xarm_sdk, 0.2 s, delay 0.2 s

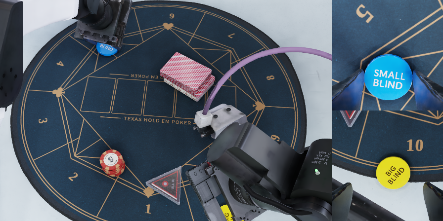R 146 -71 83, 45 33 -83, 56 -83 -2, 73. L 534 168 19, 55 -14 -82, -25 -97 -1, 49. Camera -127 16 731, 56 2 -83, 4 -100 0
right.set_servo_cartesian([146.2, -71.4, 82.8, -178.5, -34.0, 33.5])
right.set_gripper_position(727)
left.set_servo_cartesian([533.9, 168.3, 19.4, -179.5, -34.5, -14.9])
left.set_gripper_position(483)

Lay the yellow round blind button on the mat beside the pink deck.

right.set_servo_cartesian([142.9, -76.3, 66.3, -179.2, -34.2, 33.5])
right.set_gripper_position(726)
left.set_servo_cartesian([533.8, 168.3, 19.4, -179.5, -34.5, -14.9])
left.set_gripper_position(73)
